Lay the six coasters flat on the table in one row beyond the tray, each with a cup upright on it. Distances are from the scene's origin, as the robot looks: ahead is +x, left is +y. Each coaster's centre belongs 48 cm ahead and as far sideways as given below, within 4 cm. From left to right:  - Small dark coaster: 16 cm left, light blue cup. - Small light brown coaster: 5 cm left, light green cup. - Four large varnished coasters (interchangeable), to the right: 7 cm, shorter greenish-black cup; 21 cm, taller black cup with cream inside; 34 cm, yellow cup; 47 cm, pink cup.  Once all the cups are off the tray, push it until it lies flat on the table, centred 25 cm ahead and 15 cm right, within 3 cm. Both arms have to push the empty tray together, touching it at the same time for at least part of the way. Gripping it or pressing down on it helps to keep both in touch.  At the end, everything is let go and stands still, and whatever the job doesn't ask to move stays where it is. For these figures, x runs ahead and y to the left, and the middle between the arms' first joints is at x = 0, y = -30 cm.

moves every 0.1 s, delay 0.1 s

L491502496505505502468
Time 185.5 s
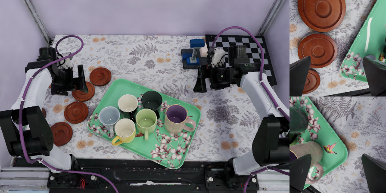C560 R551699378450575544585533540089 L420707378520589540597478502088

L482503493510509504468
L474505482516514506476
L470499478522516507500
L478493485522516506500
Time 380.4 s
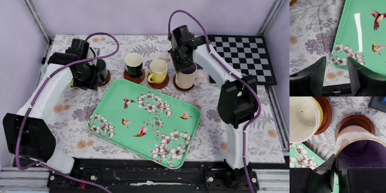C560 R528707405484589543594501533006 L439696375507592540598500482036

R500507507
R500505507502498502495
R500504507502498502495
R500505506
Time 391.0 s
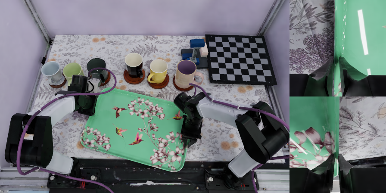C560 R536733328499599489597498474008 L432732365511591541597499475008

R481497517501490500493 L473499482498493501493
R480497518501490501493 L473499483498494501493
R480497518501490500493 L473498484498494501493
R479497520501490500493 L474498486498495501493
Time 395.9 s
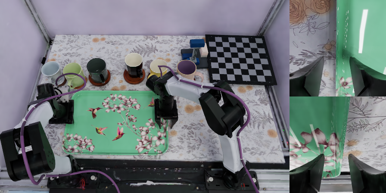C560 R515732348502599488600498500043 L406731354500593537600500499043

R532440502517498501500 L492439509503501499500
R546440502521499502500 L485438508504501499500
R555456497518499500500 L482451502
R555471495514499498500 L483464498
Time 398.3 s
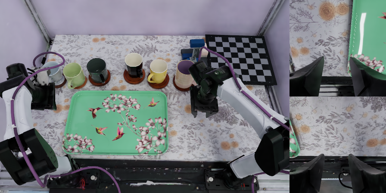C560 R547703348501598518600499500043 L396703357501591540600499499043

hold
hold
hold
hold
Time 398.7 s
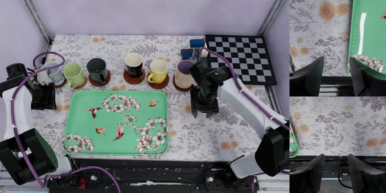C560 R547703348501598518600499500043 L396703357501591540600499499043

hold
hold
hold
hold
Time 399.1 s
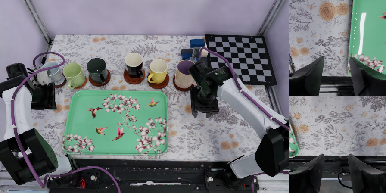C560 R547703348501598518600499500043 L396703357501591540600499499043

hold
hold
hold
hold
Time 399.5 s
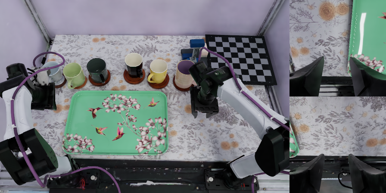C560 R547703348501598518600499500043 L396703357501591540600499499043

hold
hold
hold
hold
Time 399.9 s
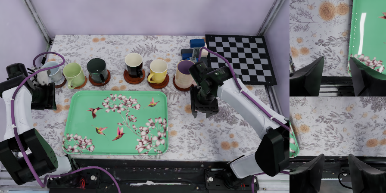C560 R547703348501598518600499500043 L396703357501591540600499499043

done
